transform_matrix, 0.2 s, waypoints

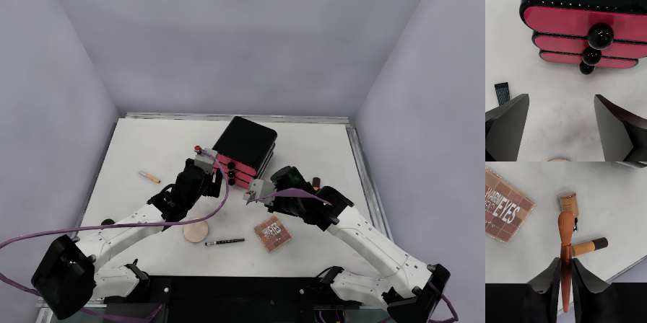R 234 -151 216, 50 24 -83, 86 -24 45, 9. L 334 92 176, 84 -30 -45, -34 -94 0, 70. Camera -99 0 938, 55 -2 -84, 0 -100 3
right matrix: 0.088 0.862 0.499 0.234 0.940 -0.238 0.245 -0.151 0.330 0.448 -0.831 0.216; gripper: 0.009
left matrix: 0.427 -0.338 0.839 0.334 -0.149 -0.941 -0.303 0.092 0.892 0.004 -0.452 0.176; gripper: 0.070

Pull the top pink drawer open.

right matrix: 0.078 0.851 0.519 0.234 0.935 -0.244 0.259 -0.159 0.347 0.465 -0.814 0.234; gripper: 0.000
left matrix: 0.408 -0.402 0.820 0.335 -0.176 -0.916 -0.361 0.075 0.896 0.003 -0.444 0.171
